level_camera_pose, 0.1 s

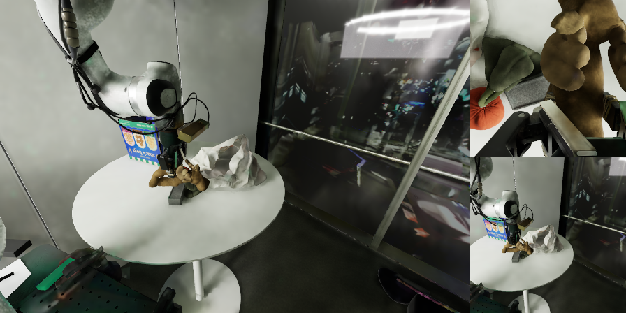R -196 354 586, 1 100 1, -27 1 -96, 46. Camera 500, 2 44 90, 100 -4 0
R451588397501600501473501404046

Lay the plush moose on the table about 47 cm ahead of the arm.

R465588379500600500480500402006
